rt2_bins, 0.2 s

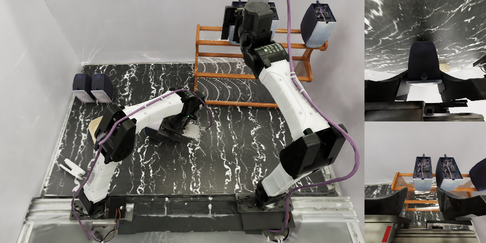R 489 -232 400, 98 -12 -16, -12 -99 1, 86. L 292 61 77, 7 27 -96, -94 34 2, 62. Camera -139 -20 849, 51 0 -86, -4 -100 -2

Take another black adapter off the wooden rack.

0 135 127 122 128 127 128 16 128 128 146 118 121 137 143
